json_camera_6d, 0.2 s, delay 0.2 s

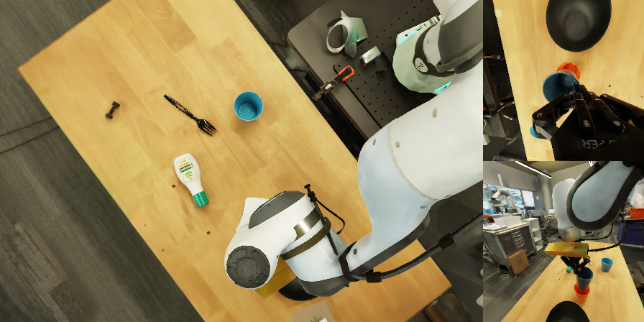R 49 153 982, 12 -2 99, -79 60 11, 4. Camera 1166, 1 -4 -100
{"arm": {"position": [0.049, 0.153, 0.982], "rotation": [0.599, 0.799, -0.051, -0.793, 0.600, 0.106], "gripper": 0.004}}

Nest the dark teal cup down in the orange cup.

{"arm": {"position": [0.048, 0.160, 0.981], "rotation": [0.579, 0.815, -0.033, -0.806, 0.578, 0.126], "gripper": 0.000}}
